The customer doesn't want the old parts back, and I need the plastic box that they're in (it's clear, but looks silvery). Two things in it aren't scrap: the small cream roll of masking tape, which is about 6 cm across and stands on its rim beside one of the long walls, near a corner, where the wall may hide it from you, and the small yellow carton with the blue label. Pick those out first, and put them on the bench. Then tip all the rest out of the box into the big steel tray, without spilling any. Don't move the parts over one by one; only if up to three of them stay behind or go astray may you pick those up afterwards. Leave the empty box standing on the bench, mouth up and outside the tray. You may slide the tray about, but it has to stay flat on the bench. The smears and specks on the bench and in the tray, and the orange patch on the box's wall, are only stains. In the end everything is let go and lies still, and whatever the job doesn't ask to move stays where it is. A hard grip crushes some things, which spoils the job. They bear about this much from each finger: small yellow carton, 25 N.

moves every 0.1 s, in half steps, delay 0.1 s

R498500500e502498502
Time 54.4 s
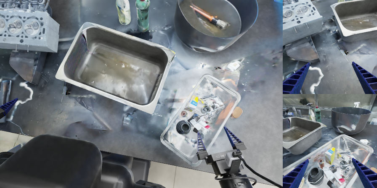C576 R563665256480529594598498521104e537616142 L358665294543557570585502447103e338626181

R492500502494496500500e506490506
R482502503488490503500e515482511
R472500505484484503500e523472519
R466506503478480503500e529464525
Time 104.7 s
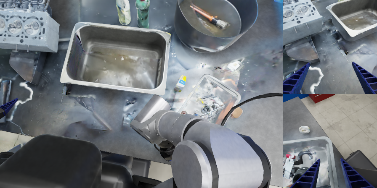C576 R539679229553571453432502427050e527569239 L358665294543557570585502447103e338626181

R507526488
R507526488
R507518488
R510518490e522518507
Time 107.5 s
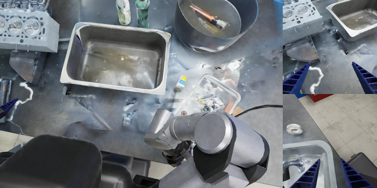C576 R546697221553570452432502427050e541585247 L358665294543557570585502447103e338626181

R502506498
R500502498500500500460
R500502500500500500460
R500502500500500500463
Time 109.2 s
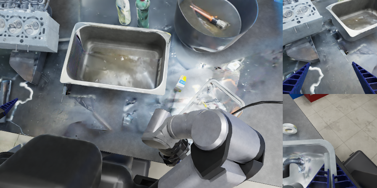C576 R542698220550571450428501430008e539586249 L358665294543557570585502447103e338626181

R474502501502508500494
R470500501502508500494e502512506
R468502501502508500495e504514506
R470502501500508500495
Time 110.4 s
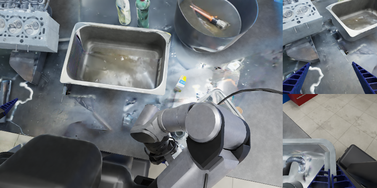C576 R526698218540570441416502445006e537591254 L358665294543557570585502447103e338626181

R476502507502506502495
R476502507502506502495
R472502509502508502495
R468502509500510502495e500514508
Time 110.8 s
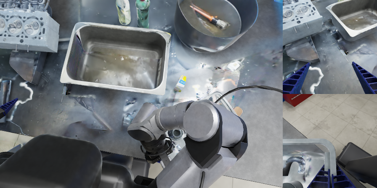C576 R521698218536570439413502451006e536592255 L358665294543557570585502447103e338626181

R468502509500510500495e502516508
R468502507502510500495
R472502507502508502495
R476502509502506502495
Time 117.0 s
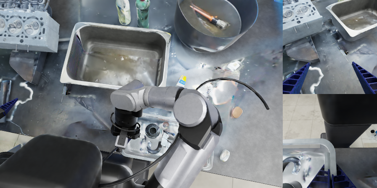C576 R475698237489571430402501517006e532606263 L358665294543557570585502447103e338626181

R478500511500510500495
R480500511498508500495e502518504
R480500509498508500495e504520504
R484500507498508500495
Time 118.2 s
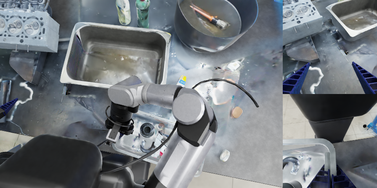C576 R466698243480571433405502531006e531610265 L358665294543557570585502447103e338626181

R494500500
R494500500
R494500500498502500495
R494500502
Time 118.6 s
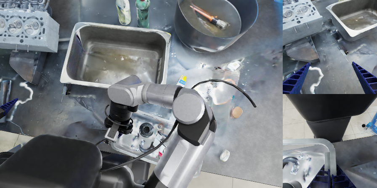C576 R465698244479571433405502532006e531611265 L358665294543557570585502447103e338626181

R494500502500504500495
R494500500
R494500500
R494500502498502500495e504512500
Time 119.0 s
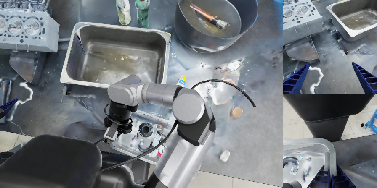C576 R464698245477571434406502534006e531611265 L358665294543557570585502447103e338626181

R494500502e504514500
R494500500498504500495
R496500500
hold
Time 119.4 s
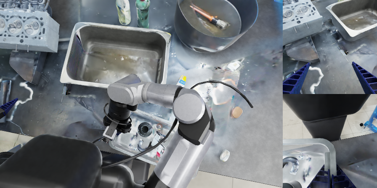C576 R463698246476571434407502536006e532613265 L358665294543557570585502447103e338626181

hold
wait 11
R500500496500500500540
R500500496500500500540
R504500496500498498540
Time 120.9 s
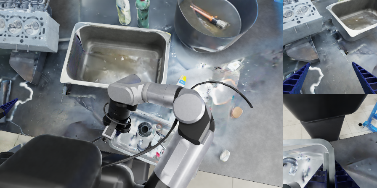C576 R462698246475571434407501537025e532613265 L358665294543557570585502447103e338626181

R506500500500498498531
R504500500500498500518
R502500500500500500507
hold
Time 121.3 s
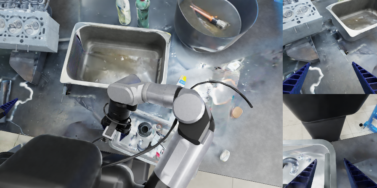C576 R463698246475571434407501536065e532613265 L358665294543557570585502447103e338626181

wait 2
R502490506
R504478510
R503472516
R503474514
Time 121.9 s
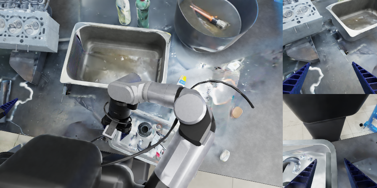C576 R463695246476571433407502536065e532611265 L358665294543557570585502447103e338626181

R503474514
R505474512
R507472514
R507472514
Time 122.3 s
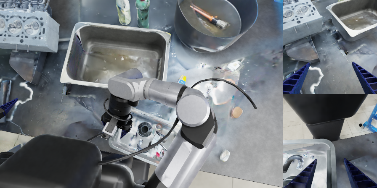C576 R465690249476571433407502536065e533609264 L358665294543557570585502447103e338626181

R505472514
R505472512
R505474512e496472494
R511476512e498470492
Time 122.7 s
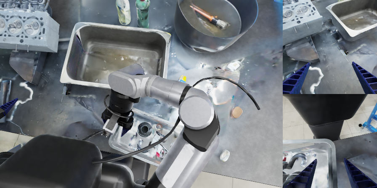C576 R466685251476570433407502536065e534606263 L358665294543557570585502447103e338626181

R519480511
R518478507
R516476505
R516476507
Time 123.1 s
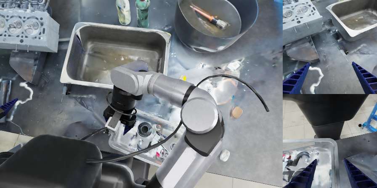C576 R469680252476571433407502536065e534602261 L358665294543557570585502447103e338626181

R516476507
R514476507e499472488
R508486504e496476492
R504498504
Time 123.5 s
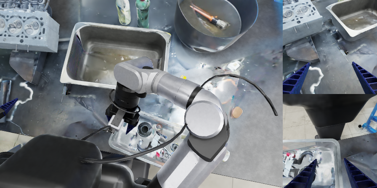C576 R472676253475570433407502536065e536599259 L358665294543557570585502447103e338626181

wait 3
R502500502500502500500e502500498
R508498508500508498500e510500494
R517498513498520494500e523502487
R527498519496530490500e535504478
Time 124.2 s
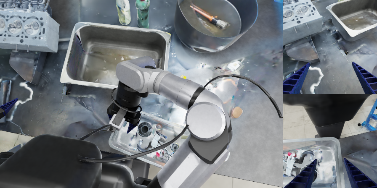C576 R474675255473571435409503541065e537598257 L358665294543557570585502447103e338626181

R539498524495538488500e545506470
R549498526493546488500e554506462
R557498526491554486500e560508451
R567502523489560482500e562508443
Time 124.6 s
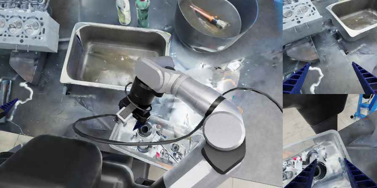C576 R482675260461571442426513566065e546599251 L358665294543557570585502447103e338626181

R575502521487566483500e561510435
R583504516483570483500e561510425
R593506510481574483500e557510419
R598506502477578481500e550508410
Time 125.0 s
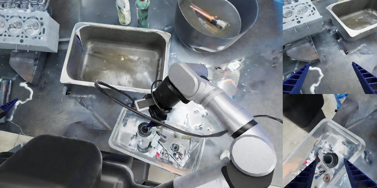C576 R498675264445572458468529590065e559600237 L358665294543557570585502447103e338626181

R604508491475580481500e544508404
R605508481473580483500e536506398
R605506473473582485500e525504395
R602506463471582487500e517500395
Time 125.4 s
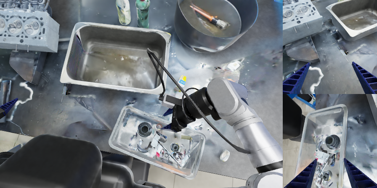C576 R519677262436574480527546584065e567602217 L358665294543557570585502447103e338626181

R598506454471580487500e507498396
R594506448471578489500e498496400
R586502442474574491500e490494404
R579502438474570493500e484494411
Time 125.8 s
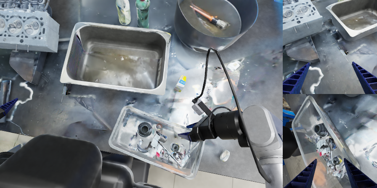C576 R539678253438578501571556544065e568601196 L358665294543557570585502447103e338626181

R569502437476566493500e478494419
R561502439478560495500e475492427
R550498444482552497500e475492439
R542498448484544497500e476492449
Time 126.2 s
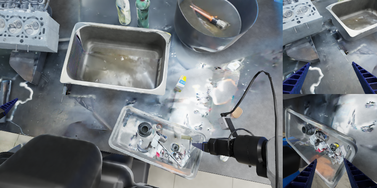C576 R553678241445582515583556498065e564600180 L358665294543557570585502447103e338626181

R532498457486536497500e478492459
R521498469490526498500e483494473
R511498481496514500500e489496484
R504498492e496498492
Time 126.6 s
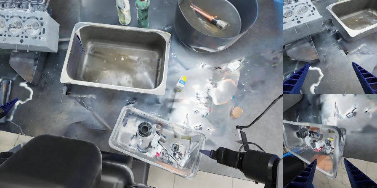C576 R559678233450584520580554474065e560599172 L358665294543557570585502447103e338626181

hold
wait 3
L502500502e498498502
L506498506498500500500e494494508
L513496511494502498500e487486519
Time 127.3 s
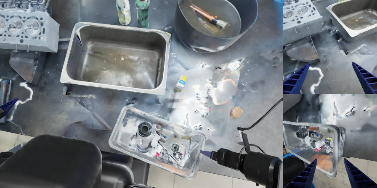C576 R559677233450584521580554473065e560598171 L358665295543557570585502447103e338625182

L521494517492502498500e481478529
L525494521488502499500e478472537
L535494524488504499500e476466547
L545494528486504499500e474462557
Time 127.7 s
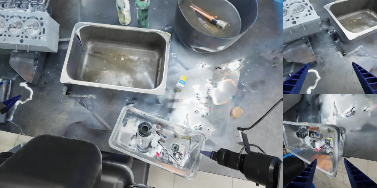C576 R559677233450584521580554473065e560598171 L363664298545561565584496446103e334621188

L553496530484504499500e475458565
L565498529482506499500e477456577
L575500529480506497500e480456585
L585502526480506497500e486458593
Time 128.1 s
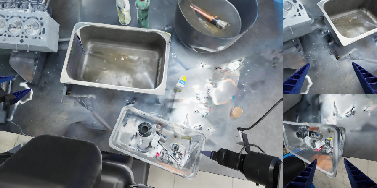C576 R559677233450584521580554473065e560598171 L375663304548568556582487445103e329612202

L595506522478506497500e492460598
L605510515476506495500e501462604
L614514507476506495500e509468608
L618518497476506495500e517474607
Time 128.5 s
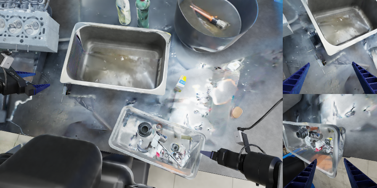C576 R559677233450584521580554473065e560598171 L395665308552575542580475446103e328605223

L623520485474508493500e527478609
L627522472472506493500e535484609
L627524464472504495500e543490604
L626524452474506495500e548498600
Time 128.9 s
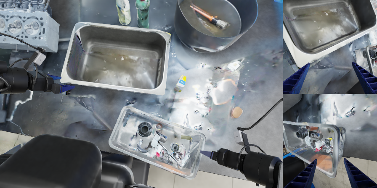C576 R559677233450584521580554473065e560598171 L421670304556579524577460450103e334601245

L621522439472508495500e552502592
L615520431472508495500e556508586
L607518427472506495500e557512578
L597516424472504495500e557516568
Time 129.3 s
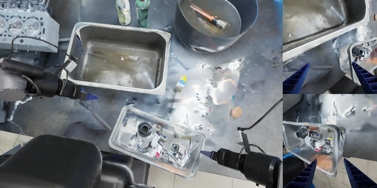C576 R559677233450584521580554473065e560598171 L445674292560580505574448457103e345601264

L585512422474504497500e557516560
L573508425476504497500e554518550
L563506429478504499500e548518542
L551506438482504499500e544516534
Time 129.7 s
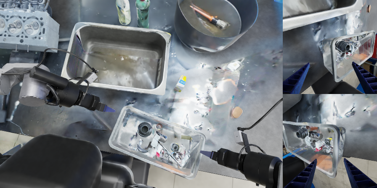C576 R559677233450584521580554473065e560598171 L462676276561578489572439466103e356604276

L540502448486504499500e535514524
L528500463490502500500e525510517
L517500477494502500500e514506509
L506502490e504502504
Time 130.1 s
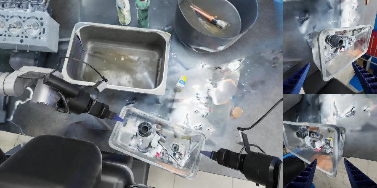C576 R559677233450584521580554473065e560598171 L469677267561577481571436471103e363607281

hold
hold
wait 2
R498512502 L502512498500500500463
R494524502500500504500 L506522498500500500463
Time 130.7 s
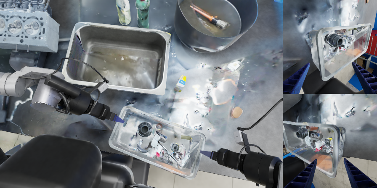C576 R559678233451584521580554473065e560598172 L470677266561577480571436471097e364607282

R490530502 L506528496498500500476
R492528504502500504500 L506528498498500500494
R490528504502500504500 L504528500
R488530503502500506500e507492520 L506528500
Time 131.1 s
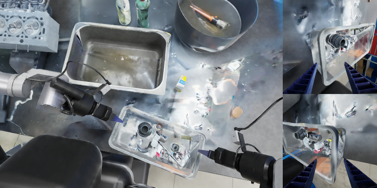C576 R558683233449583522578556473065e561599173 L471683266561577480571436471067e366610283

R488530505502498506500e507492524 L506530500
R492530500 L506530500
R494522502500500502500 L504520500
R492522500500500504500 L504520500
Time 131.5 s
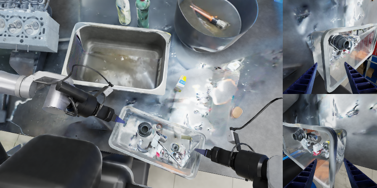C576 R556688234446581523577559474065e562598176 L472688265561577480571436471066e368612285

R492526502500500506500 L506524500
R492528504502498506500 L506530498
R492530504 L506530500
R492530504500500504500 L506530500
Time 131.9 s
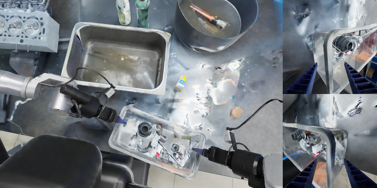C576 R555693234443579524575561475065e564600179 L473693265561577480571436471066e370614286

R492520502 L504520500
R494522502502500504500 L504520500
R492526504 L506524502
R494526502500500504500 L506526500
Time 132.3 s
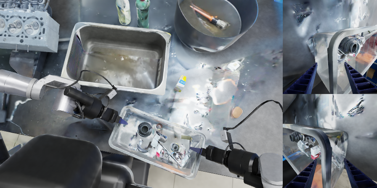C576 R554698235441577525573564475065e565601182 L474698264561577480571436471066e372617287

R496512502500500502460 L502514500500500500460
R500506500500500500460 L500504502500500500460
R498502500500500500460 L500500502500500500460
R496500502500498500460 L502498502500498500465
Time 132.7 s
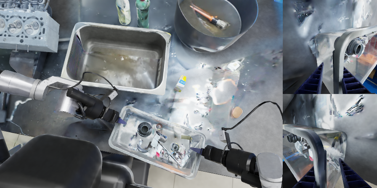C576 R553700235440576525572565475043e566602184 L474701264561577480571436470036e373618287

R498500502500498500460 L502496502500498500465
R498500502500498500460 L504496500500500498465
R494488504 L500486502
R492476506 L498474504
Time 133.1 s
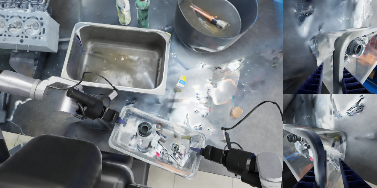C576 R553700235441577524572564475043e566602183 L474701264560577479571436471036e373618287

R492468506 L498466504
R494468508 L498464504502498498490
R494476506 L500474502
R492478506502498502490 L498474504
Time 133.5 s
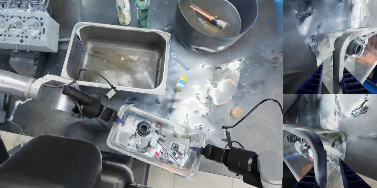C576 R552695236441577524573564475042e565601181 L473696265561577480572436472036e370615286

R490474508 L494470504
R489468513502496500490 L492468506502498498490
R489468513 L492468506
R488468511 L492468504500498500490
